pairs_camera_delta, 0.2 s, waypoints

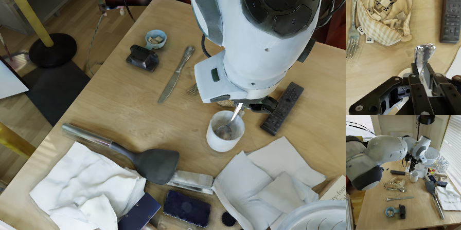R 155 -27 532, 17 23 96, 83 50 -27, 15. Camera 596, 0 -47 -88

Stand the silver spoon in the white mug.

position x=-1 y=-3 z=+0 rotation rx=+0.4 ry=-0.1 rz=+0.1 grip=-15
